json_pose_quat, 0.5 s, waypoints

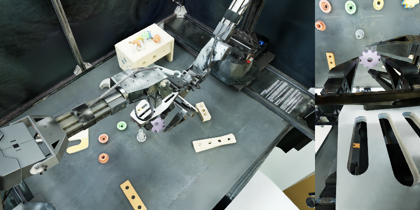R -17 -12 128, -4 91 -41, 100 4 -1, 63. L -12 -8 127, 6 0 -100, 3 -100 0, 51. Camera -273 230 765, 40 -38 -84, -69 -73 0
{"right": {"position": [-0.017, -0.012, 0.128], "rotation": [0.396, -0.585, -0.601, -0.374], "gripper": 0.063}, "left": {"position": [-0.012, -0.008, 0.127], "rotation": [0.001, -0.999, -0.015, -0.032], "gripper": 0.051}}

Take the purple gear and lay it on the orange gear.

{"right": {"position": [-0.016, -0.012, 0.128], "rotation": [0.395, -0.585, -0.600, -0.376], "gripper": 0.012}, "left": {"rotation": [0.002, -0.999, -0.015, -0.032], "gripper": 0.010}}
